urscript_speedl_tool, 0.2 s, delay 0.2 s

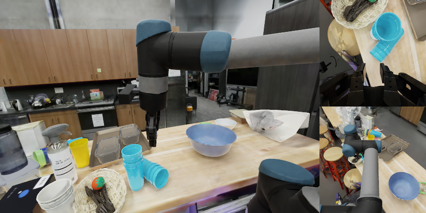R -35 191 358, -9 98 17, 5 -17 98, 28. Camera 435, -2 25 97, 100 7 0

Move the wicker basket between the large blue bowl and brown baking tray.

speedl(in_tool([0.074, -0.053, 0.084, -0.13, 0.23, -1.08]), a=5)
rq_move(170)
